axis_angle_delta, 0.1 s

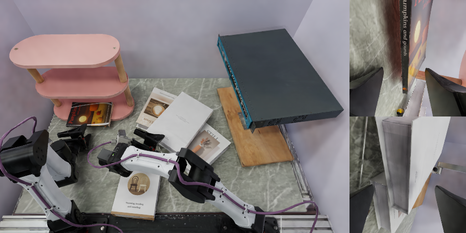R 292 31 96, 82 -36 -45, 35 -30 88, 87. L 385 365 44, 95 16 -29, 29 2 96, 61. Camera -89 -44 844, 57 1 -82, 0 -100 -1

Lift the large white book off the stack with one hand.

right position: 0.3 -0.1 -0.1; rotation: 0.99 0.01 -0.11 0.3; gripper: 8.8
left position: 0.0 0.0 0.0; gripper: 6.2
